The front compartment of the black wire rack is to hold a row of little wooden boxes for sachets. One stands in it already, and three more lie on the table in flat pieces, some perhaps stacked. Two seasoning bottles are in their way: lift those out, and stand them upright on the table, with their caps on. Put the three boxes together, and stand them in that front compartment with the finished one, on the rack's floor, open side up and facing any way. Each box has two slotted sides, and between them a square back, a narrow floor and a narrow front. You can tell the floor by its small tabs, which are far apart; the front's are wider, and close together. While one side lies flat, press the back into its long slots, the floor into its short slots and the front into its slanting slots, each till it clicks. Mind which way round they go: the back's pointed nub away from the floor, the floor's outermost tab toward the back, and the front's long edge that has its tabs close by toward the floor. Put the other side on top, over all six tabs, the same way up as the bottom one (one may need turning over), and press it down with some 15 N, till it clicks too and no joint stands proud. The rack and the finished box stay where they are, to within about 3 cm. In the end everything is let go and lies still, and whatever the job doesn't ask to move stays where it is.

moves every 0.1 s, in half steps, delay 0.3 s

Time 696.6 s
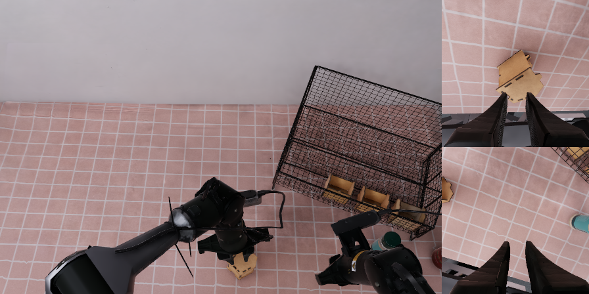C562 R562703291494598520595499532019 L512713296513597480599486499022

L502510498527588507500
L502508498524572505500
L502508498516544502500
L502506498508524501500
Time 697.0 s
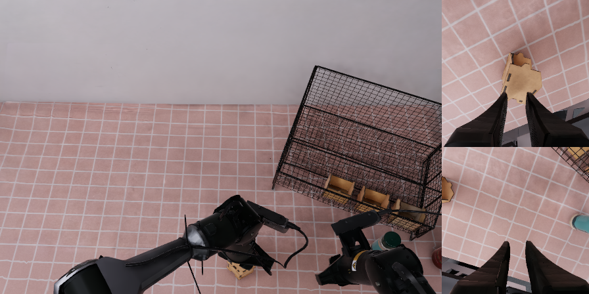C562 R562703290493598520595500532019 L512714295502600492585494448022

L502504498504510500500
L502502496
L502504496
L502504496
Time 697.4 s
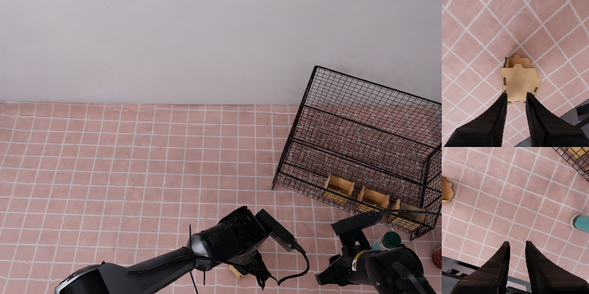C562 R562703290493598520595500532019 L512715295500600499570500429022

L500504496
hold
hold
hold
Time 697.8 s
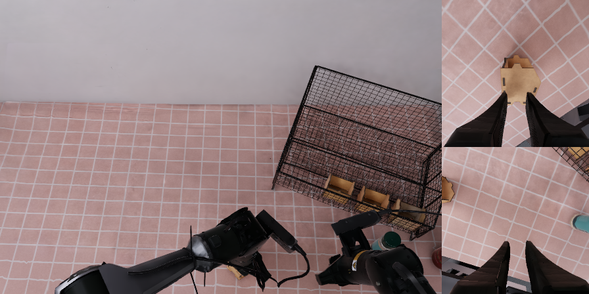C562 R562703290493598520595500532019 L513715295499600500569500428022

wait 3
L502500500
L502502498500498500500
L504504498
L504506498500496498500
L504508498
L502510500
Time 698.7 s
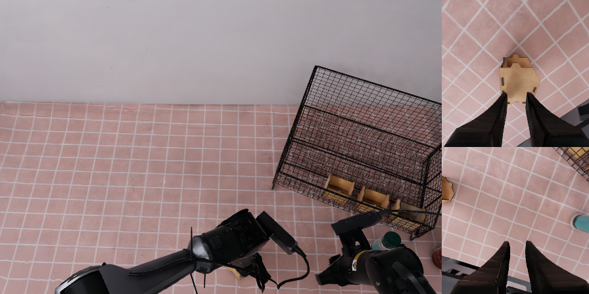C562 R562703290493598520595500532019 L513715294499600500569500427022

L500510500
L500512500
L500514498
L500518498498496502500
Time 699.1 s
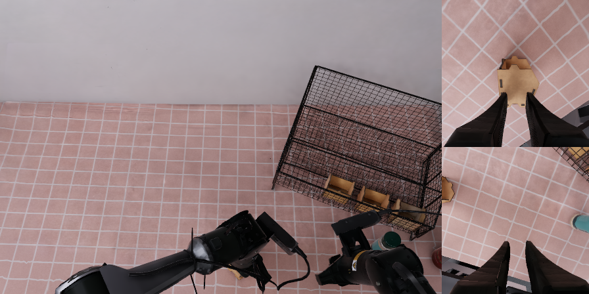C562 R562703290493598520595500532019 L513716294500600500569500428022

L498522498
L496526498495496505500
L495528495495498507500
L495524495495498505500
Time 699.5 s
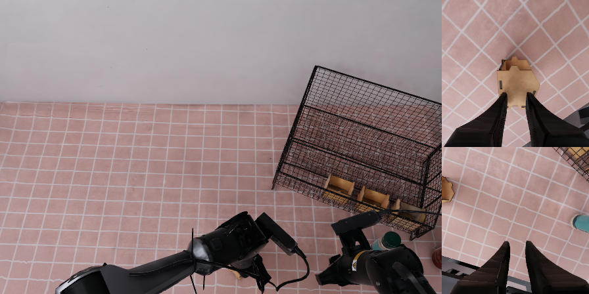C562 R562703290493598520595500532019 L513717294501600501569500428022

L495522495495498505500
L495522495495498505500
L495522495495498505500
L495522495495498505500
L495524495495498505500
L494522497495498505500
L494520497497498506500
L494520497497498506500
L494520497495498505500
L495520495495498505500
L495520495495498505500
L494520497497498506500
L494520497497498506500
L494520497495498505500
L495520495495498505500
L487556490493498511500
L477594487488498519500
L462644479482496528500
L451684472478496534500
L458680479472496529500
L462684483469494526500
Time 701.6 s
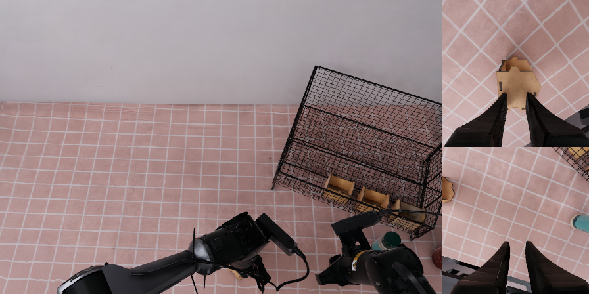C562 R562703290493598520595500532019 L513718294500600500569500428022

L465684486463494522500
L471684490463492520500
L471684490470494518500
L471686488476494519500
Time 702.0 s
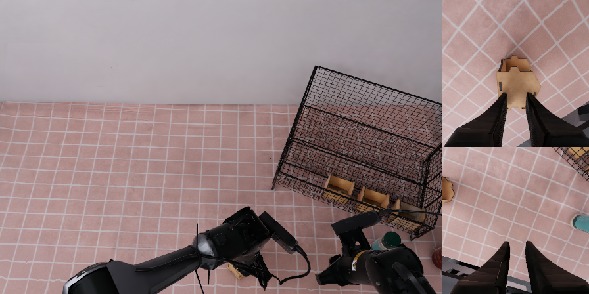C562 R562703290493598520595500532019 L513718294498600494569497428022

L473688489489498525500
L473688487496500534500
L478688485505502541500
L477688487513506546500
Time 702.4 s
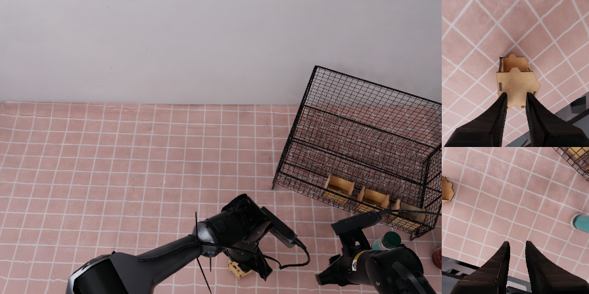C562 R562703290493598520595500532019 L513717295499599487570492429022

L477688487507506543500
L477688487499504538500
L466688484496502532500
L456686479494500530500
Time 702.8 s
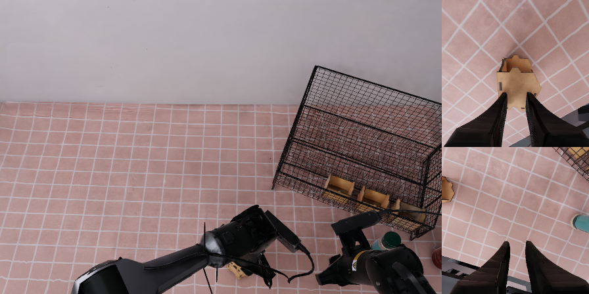C562 R562703290493598520595500532019 L514718295492600497570504429022

L445684473499500524500
L435680468502500518500
L438678466498498518500
L438678466491498521500
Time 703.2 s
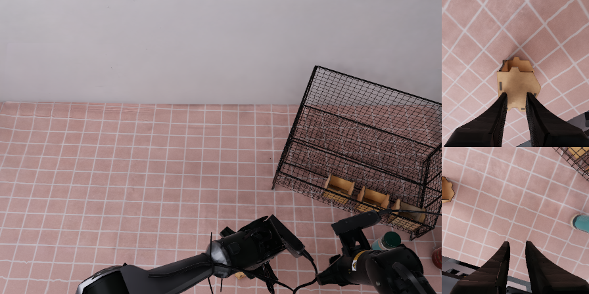C562 R562703290493598520595500532019 L514717295489599504569511428022

L436678464479498520500
L434678464470498518500
L500500500500500500500
L500500500
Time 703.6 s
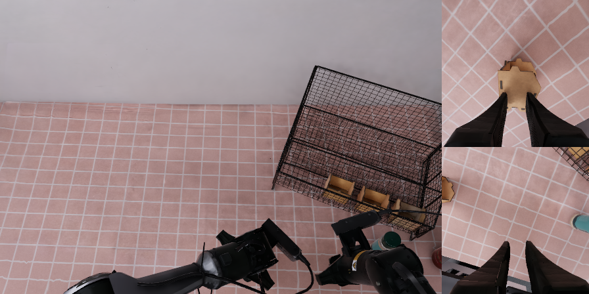C562 R562703290493598520595500532019 L513718295495599512569512429022

L504536500495498505500
L508530503
L508526503
L508524503
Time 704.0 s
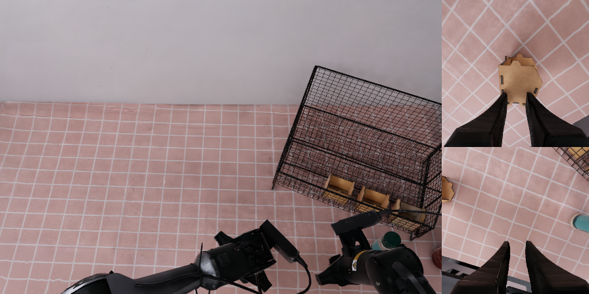C562 R562703290493598520595500532019 L512718294493599511568513428022

L510514503494498497540
L513504506491498493540
L519490506486498486532
L528480505480496481513
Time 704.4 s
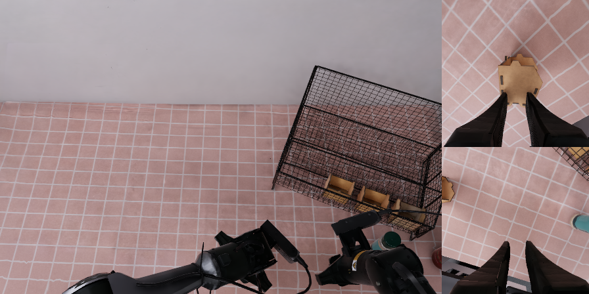C562 R562703290493598520595500532019 L512717294492599510568513428029

L528484503486496484500
L521486507491496489500
L518490504497498494500
L520492502
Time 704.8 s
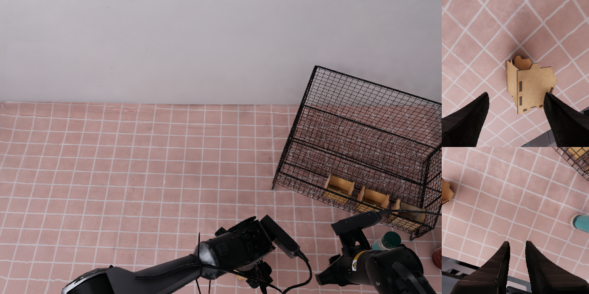C562 R562703290493598520595500532019 L513716294496600503569504428067

L516492502
L510490501
L508488501
L506486501
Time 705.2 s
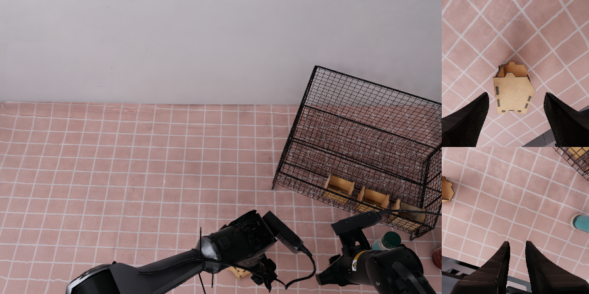C562 R562703290493598520595500532019 L516717295499600501570501428067

L506486501
L506488499
L504490498
L502492498
L500492500
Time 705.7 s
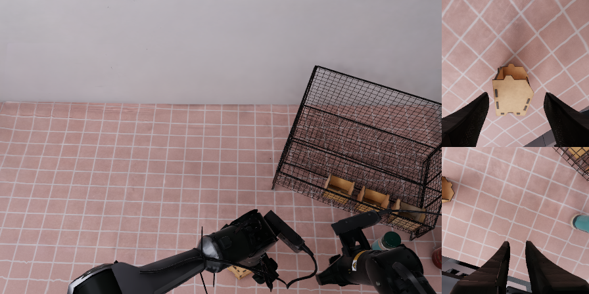C562 R562703290493598520595500532019 L517717295500600501570501429067

L500494500
L500496500
hold
hold
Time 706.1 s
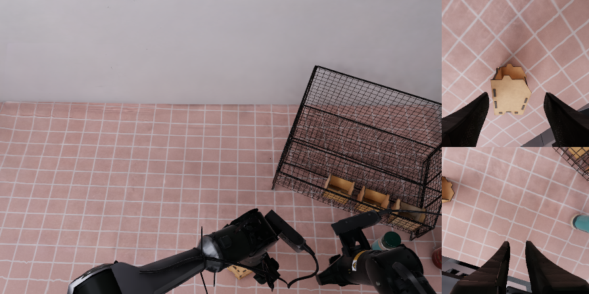C562 R562703290493598520595500532019 L517716295500600500570500429067

hold
hold
hold
hold
L497504506500498500500
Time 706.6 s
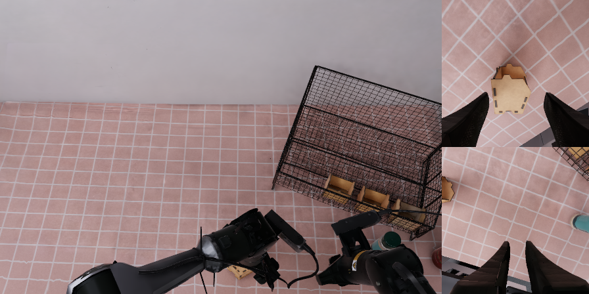C562 R562703290493598520595500532019 L517716295500600500570500429067

L496506514500494502500
L496518516
L498528514
L497532508
L498528504
L500522502
L500518502
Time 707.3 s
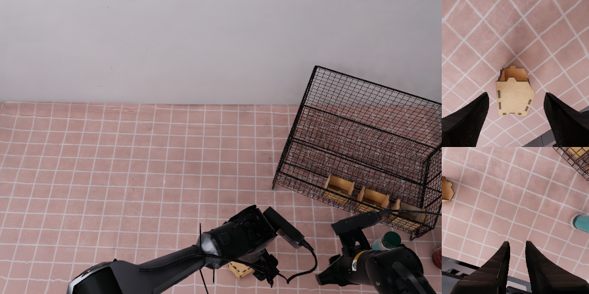C562 R562703290493598520595500532019 L517717297500600500572500430067

L498518502
L498518502
L498516502500500500473
L498514502500498500473
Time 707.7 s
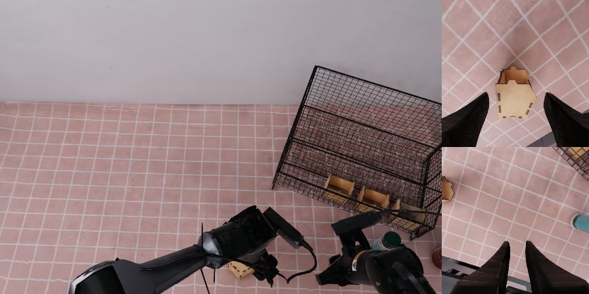C562 R562703290493598520595500532019 L517717297500600500572500430067

L498508502500500500485
L498506502500500500490
L498506502500500500490
L498506502500500500490
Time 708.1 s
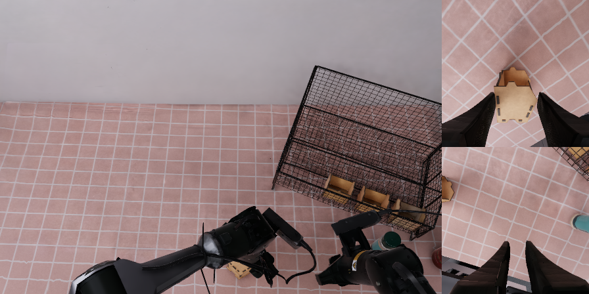C562 R562703290493598520595500532019 L517719297500600500572500430051

L498506500
L500506500
L500506500
L498504500
L498494500
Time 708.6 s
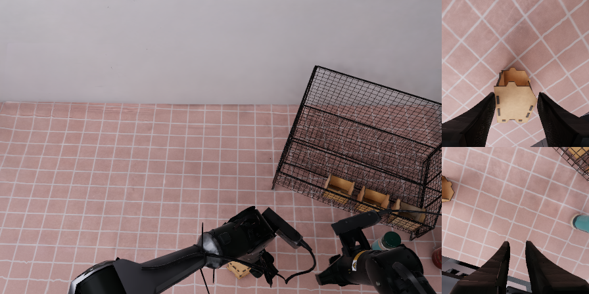C562 R562703290493598520595500532019 L517719297500600500572500430051

L498482500
L496474500
L494466499500500504490
L496468502
L498470500
L500474500
L502476500
L502476500
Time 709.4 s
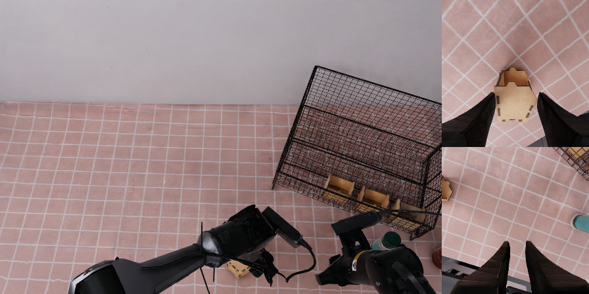C562 R562703290493598520595500532019 L516718297500600500572500431051

L502476500
L502480500
L502484500
L502488500
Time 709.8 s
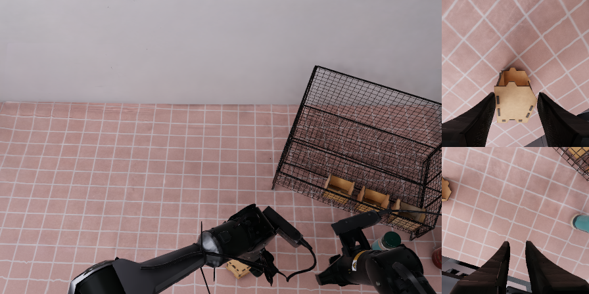C562 R562703290493598520595500532019 L516717297499600499572500431051

L500492500
L500494500
hold
hold
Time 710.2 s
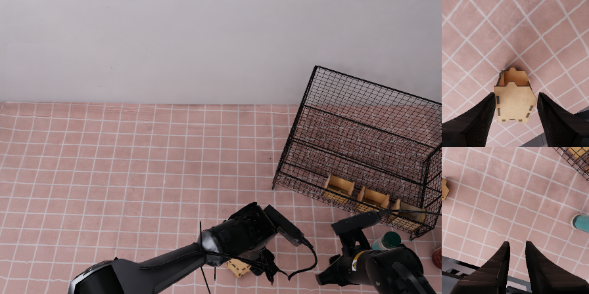C562 R562703290493598520595500532019 L516715297499600500572501431051

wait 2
R477492507495496505500 L480478502509502489490
R454484515490492513500 L459456505519504476490
R406464531486482529500 L430420510540508456490
R368452542483474540500 L411398519555510442490
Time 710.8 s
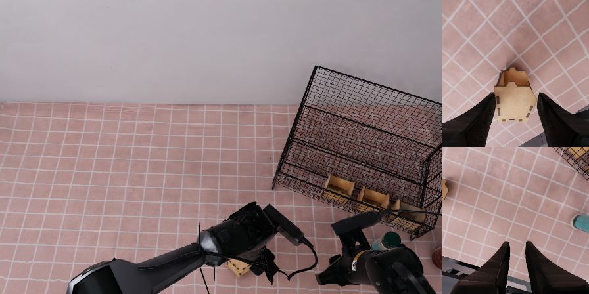C562 R562703290493598519595501532019 L515714297499600500572501431051

R347446548482470548500 L403386522568508436490
R345446546482470548500 L404384525574506434490
R348444544484470550500 L421400521569504444490
R350444542484470550500 L435414518562502455490
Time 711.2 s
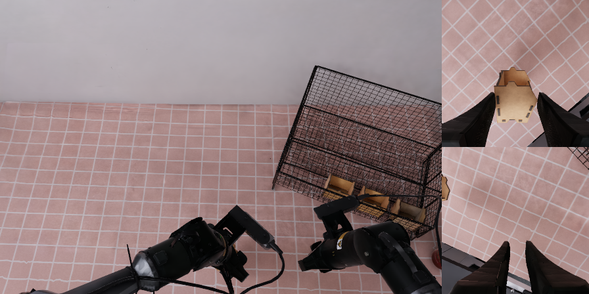C562 R548699296478597509591518538019 L502701297522596520570498429051

R346442544485470555500 L464448514540502473490
R340440543489468557500 L487474510522502487490
R365446536494474550500 L501490508509502495490
R392454525497480542500 L505496505
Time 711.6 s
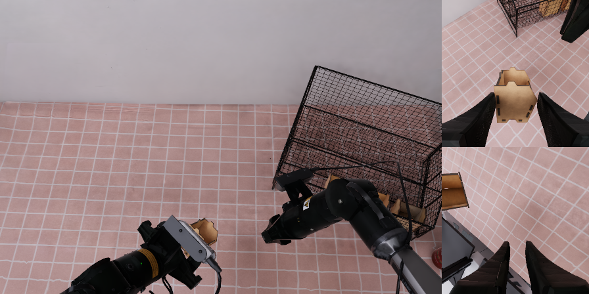C562 R521691306449586492574548547019 L488685299549570551569504428051

R438468511499486526500 L503496504
R468478502500492514500 L505496505
R486486496503494506500 L503498504
R490488497503496504500
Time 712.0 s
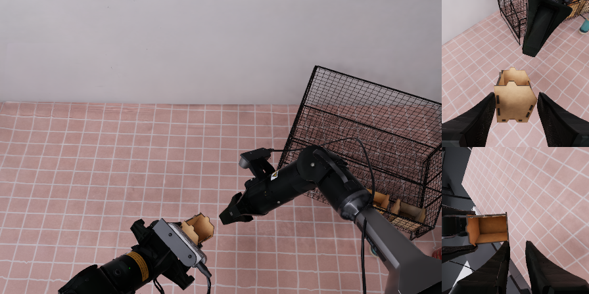C562 R503686312432571483555566551019 L487684300550568553568506427051

R492488497504496502500
R492488497
R494490497
R496494498
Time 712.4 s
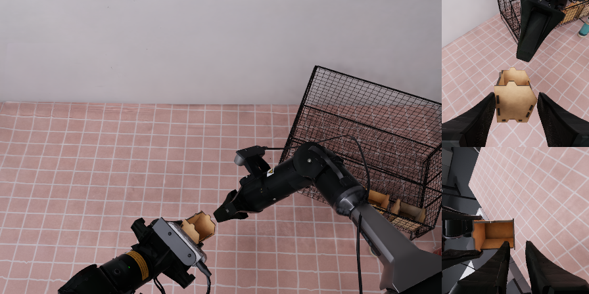C562 R502685312431570482554567552019 L488683301552567553569505427051

R498496498
hold
hold
hold
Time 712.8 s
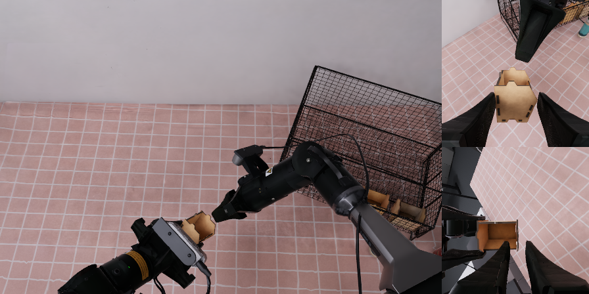C562 R501685311431570481553566553019 L488683301552567553569505427051

R492504499
R484510498
R472524499502500502500
R463536504502502504500
R465542506
R471540505
R483530504 L504496500
R490522503 L508490499
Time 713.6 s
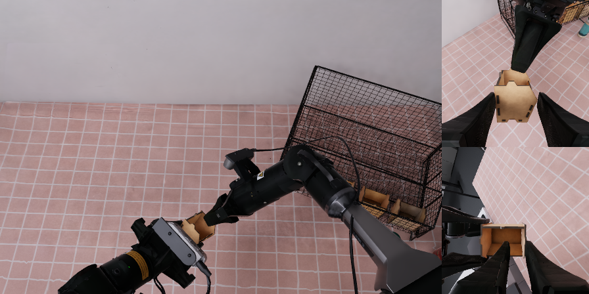C562 R496687310429568481550567555019 L487684301551568553569505428051

R494516503 L510486499505502495490
R494516503 L508486499505502495490
R494516503 L508486501504502497490
R494514503 L508486501504502497490
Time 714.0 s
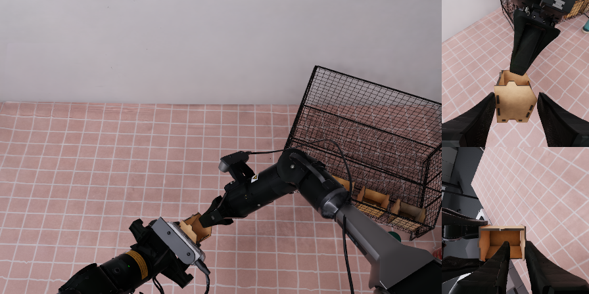C562 R495689310429568481550567555019 L486686301549569553570505428051

R496510503500502500481 L510484501504502497490
R498508504500502500481 L510484501505502495490
R496502500500500500493 L512484501505504495490
R493494495 L512482501507504495490
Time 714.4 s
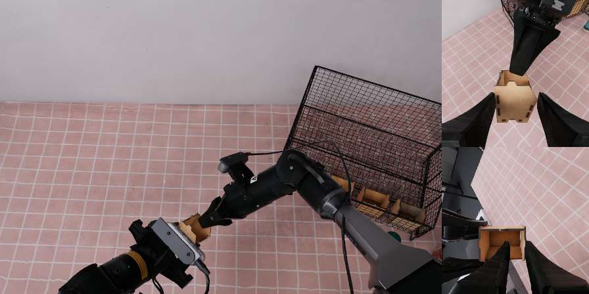C562 R495691311430569482551567554008 L486686300548570553570505429051

R493494495 L512482501505502495490
R493494495 L512482501505502493490
R493494495 L512482501505502493490
R493494495 L512482501505502493490
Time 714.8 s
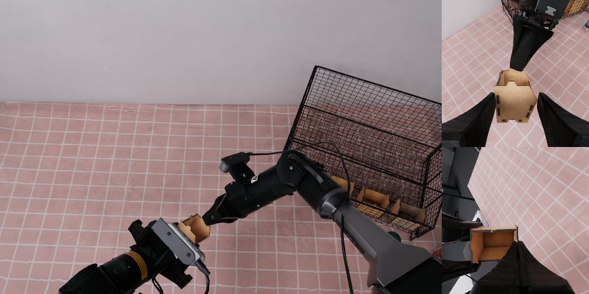C562 R495691311430569482552566554000 L486686300548570552570506428051

R493494495 L512482501505502493490
R493494495 L512482501505502493490
R493494495 L512482501505502493490
R493494495 L512482501505502493490
R493494495 L512484501505502493490
R493494495 L512484501505502493490
R493494495 L510484501505502493490
R493494495 L512484501505502493490
R493494495 L512484501505502495490
R493494495 L510484501505502495490
R493494495 L512484501505502493490
R493494495 L512484501505502493490
R493494495 L510484501505502495490
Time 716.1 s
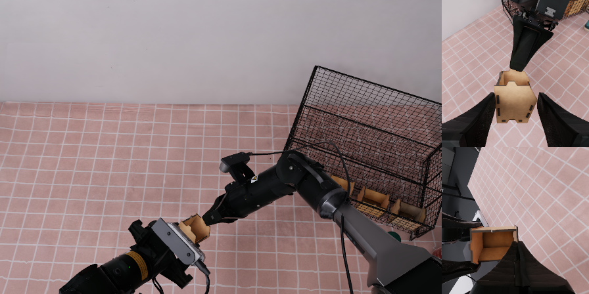C562 R495691311430569482552566554000 L486686300548570553570506429051

R500486496 L510484501505502495490
R508480499 L510484501505502495490
R514474500 L510484501505502493490
R520466502 L510484501505502493490
R526462505 L508486503503502494490
R528460503 L504490500
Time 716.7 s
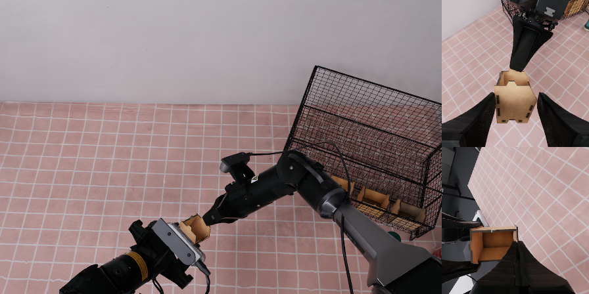C562 R495691311430569482552567553000 L486686300549570553569506428051

R522468503500500500526
R516474504502500500526 L494502501
R512484503502502500518 L492508501
R512486501 L482528498493496509490
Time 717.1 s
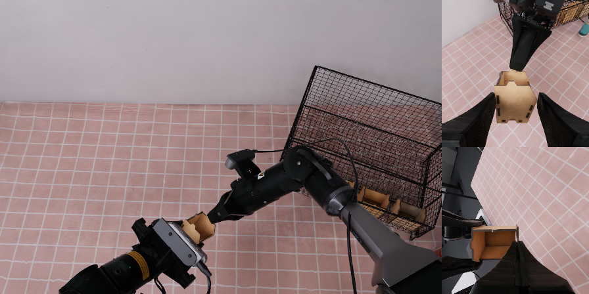C562 R498688311429568481551568553004 L488684301552567553568505427051

R512486501 L480536496490496513490
R512486499 L480534496491496511490
R510486501 L484530496493496509490
R510488501 L490520499495498507490
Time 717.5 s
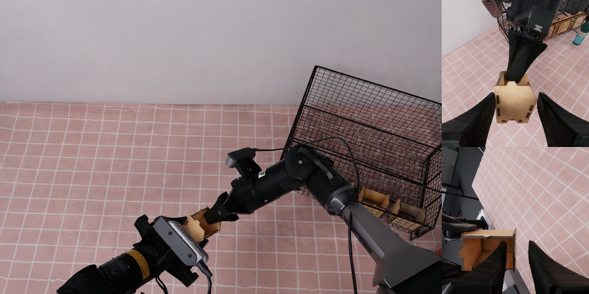C562 R498687311429568481551568553026 L490680301555563555568504427051

R508492499 L494510501
R504496498 L498506500
L500502502
hold
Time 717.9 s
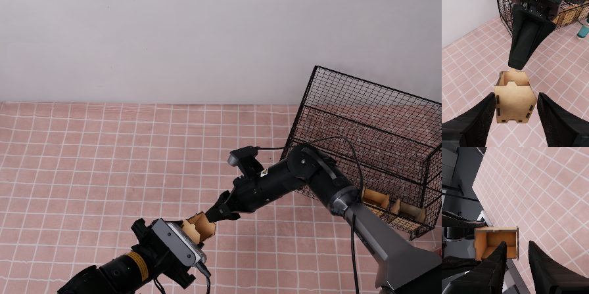C562 R499686312429568483551567553026 L488683300552567553569505428051

hold
hold
hold
hold
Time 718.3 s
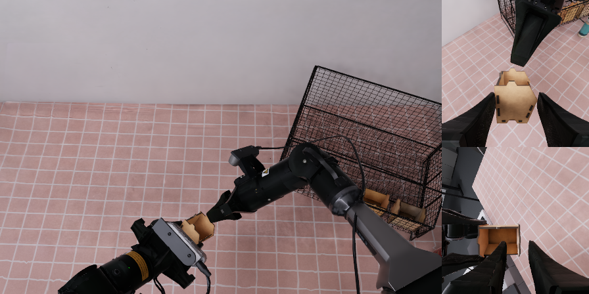C562 R499685312429568482551567553026 L488684300551567553569505427051

R498502500
R498504500498498502500
R496508500498500504500
R494514499497500506500
R488518499497500506500
R486524500495500505500
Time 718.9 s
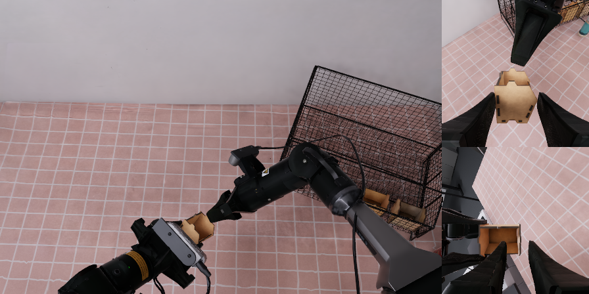C562 R499685312429568482551568554026 L488684301551567553569505427051

R482526500
R478528497
R474530495
R473532493
